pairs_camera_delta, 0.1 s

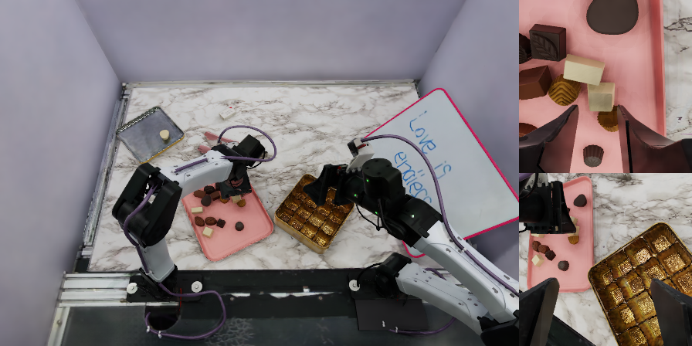R 160 30 839, -55 -38 74, 82 -11 56, 88. L -75 63 1015, -10 19 98, 97 -21 14, 37. Camera 953, 0 -50 -87

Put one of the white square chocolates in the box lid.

R: position x=+0 y=+0 z=+0 | L: position x=+4 y=+5 z=+13 rotation rx=+0.6 ry=+0.8 rz=+0.0 grip=-1
